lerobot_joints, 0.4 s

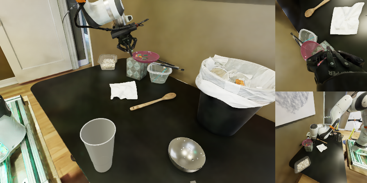R joints 4 32 17 -106 -46 144 -6, 667 188 191, 32 -20 -93, -79 49 -38, 1. Camera 127 -486 497, 56 62 -56, 76 -65 5
{"j1.pos": 3.9, "j2.pos": 31.9, "j3.pos": 16.5, "j4.pos": -106.1, "j5.pos": -46.2, "j6.pos": 143.8, "j7.pos": -5.9, "grip.pos": 1}

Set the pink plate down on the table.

{"j1.pos": 3.6, "j2.pos": 32.8, "j3.pos": 17.1, "j4.pos": -104.9, "j5.pos": -45.5, "j6.pos": 143.9, "j7.pos": -8.3, "grip.pos": 34}
